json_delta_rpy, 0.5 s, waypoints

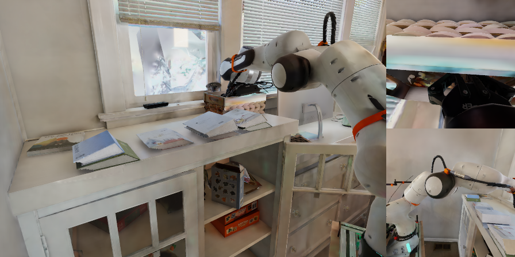R 674 -574 54, 44 -26 -86, 41 91 -6, 20. Camera 127 547 277, 55 -79 -27, -82 -57 -3

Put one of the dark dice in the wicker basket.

{"arm": {"position": {"x": 5.9, "y": -8.5, "z": 0.0}, "rotation": {"roll": 0.1, "pitch": -1.4, "yaw": -0.4}, "grip": 0.00}}
